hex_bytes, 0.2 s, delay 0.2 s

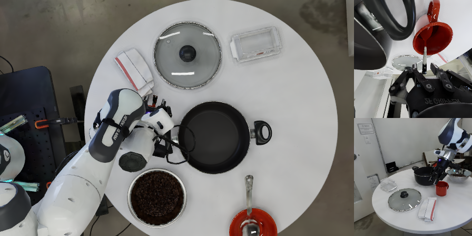R -63 1272 148, 13 82 56, -97 0 23, 46. Camera 1386, 1 100 7, 100 -1 0

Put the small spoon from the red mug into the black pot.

8028077EF81080180EEF4
